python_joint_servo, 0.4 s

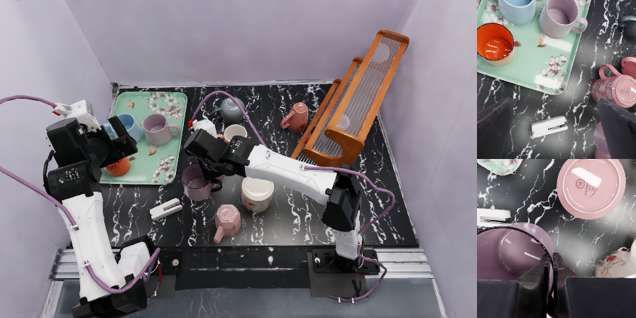R joints 65 111 106 -50 16 33, 233 116 185, 49 37 -79, 49 -87 -10, 5. L joints 20 53 75 -56 12 -9, 241 349 305, 83 7 -55, 26 -93 26, 88. Camera -179 20 953, 50 1 -86, 0 -100 -1
right.servo_j([1.138, 1.934, 1.852, -0.878, 0.284, 0.570])
right.gripper.move(0.005)
left.servo_j([0.351, 0.927, 1.303, -0.984, 0.217, -0.161])
left.gripper.move(0.088)

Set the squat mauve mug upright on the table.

right.servo_j([1.168, 1.934, 1.774, -0.835, 0.368, 0.554])
right.gripper.move(0.000)
left.servo_j([0.345, 0.845, 1.177, -0.836, 0.118, 0.001])
left.gripper.move(0.089)
